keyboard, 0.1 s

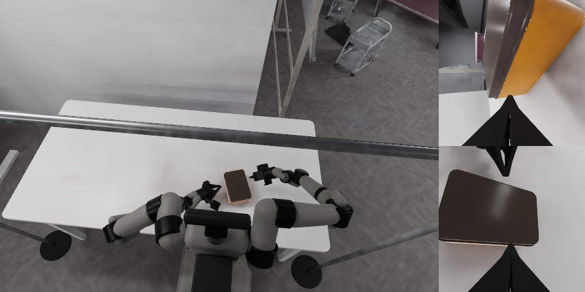R 182 1156 541, -76 65 11, -21 -39 90, 0. L 19 1209 509, 78 36 51, -20 92 -33, 0. Camera 1275, 1 85 53, 100 -2 0

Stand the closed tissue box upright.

R> d3 f10 s1 i5 j1 L> a1 f3 s1 k1 q4 l1
